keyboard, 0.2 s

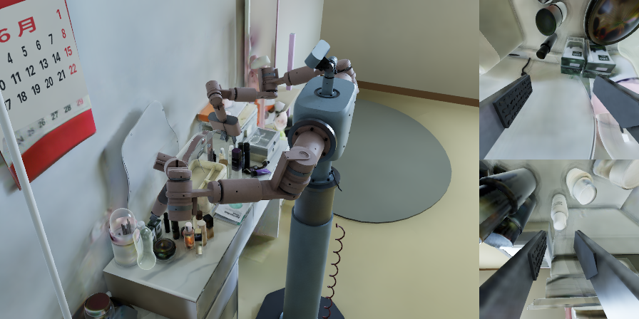R -44 1185 1908, 19 89 41, -90 0 43, 36. L -320 1165 1348, -38 86 34, -35 20 -92, 82. Camera 1335, 0 56 83, 100 0 0

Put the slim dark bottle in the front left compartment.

R> x1 L> d15 f19 w31 k7 e12 j5 x1
